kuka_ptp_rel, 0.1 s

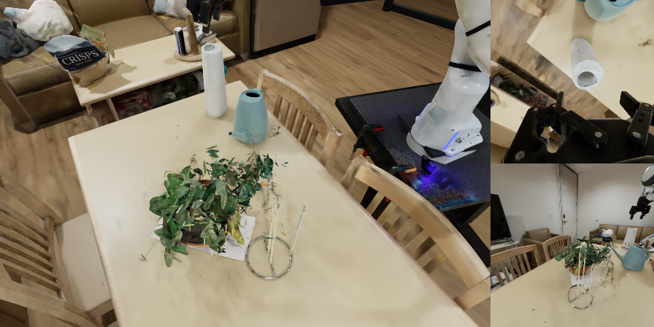R joints -15 37 -21 -72 13 118 -7, 673 -396 353, 16 -12 -98, 51 86 -2, 88. Camera 783 587 816, -14 -63 -76, -97 22 -1

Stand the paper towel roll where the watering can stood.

GRIP(88.0)
